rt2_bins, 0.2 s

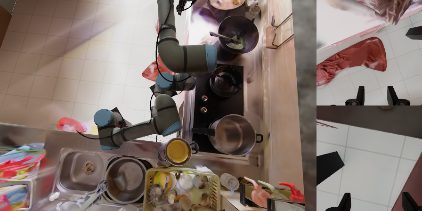R 239 149 303, -8 3 -100, 89 -45 -8, 72. L -321 564 942, 0 0 -100, 51 -86 0, 35. Camera 305 -10 1849, -18 11 -98, 53 85 0

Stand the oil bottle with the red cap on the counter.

0 144 146 96 129 129 97 1 128 128 128 128 128 128 152
